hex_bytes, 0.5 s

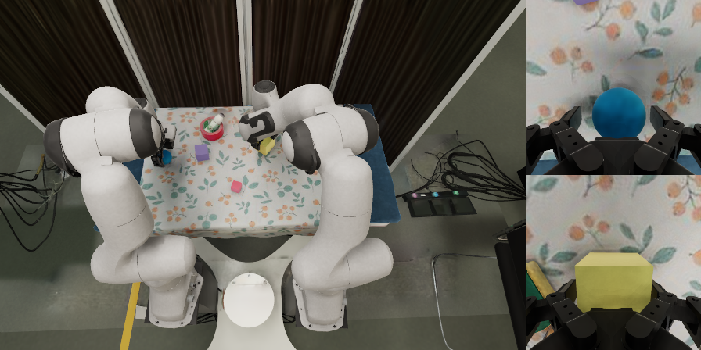R 10 1105 734, 0 100 0, -59 0 -81, 85. L -408 1113 661, -1 100 0, -3 0 -100, 85. Camera 1144, 0 89 46, 100 -1 0

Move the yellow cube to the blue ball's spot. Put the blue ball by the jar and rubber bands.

8108147F380080081F8198068038018038067FD7DF
